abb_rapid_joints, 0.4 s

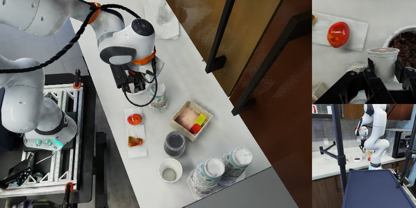R joints 2 -16 16 -153 9 131 -6, 348 116 161, -14 1 -99, -27 96 4, 35. Camera 396 -418 1049, 3 45 -89, 100 -7 0
MoveAbsJ [1.6,-15.6,15.8,-153.4,9.4,130.8,-5.8], vmax, fine, tool0;
g_MoveTo 34.6;

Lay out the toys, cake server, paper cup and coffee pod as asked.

MoveAbsJ [-7.2,-17.0,6.5,-153.5,1.6,133.7,-17.2], vmax, fine, tool0;
g_MoveTo 0.0;
